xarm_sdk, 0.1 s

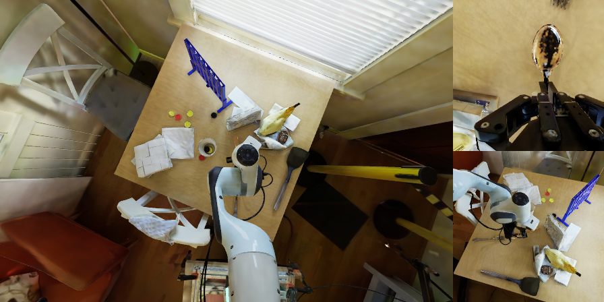R 642 62 61, -1 0 -100, -22 97 0, 8. Camera 618 122 962, 6 1 -100, 7 -100 0
arm.set_servo_cartesian([642.1, 61.9, 61.0, 179.8, -0.4, -167.1])
arm.set_gripper_position(74)

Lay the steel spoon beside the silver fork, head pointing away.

arm.set_servo_cartesian([642.7, 61.5, 58.3, 180.1, -0.4, -167.2])
arm.set_gripper_position(2)
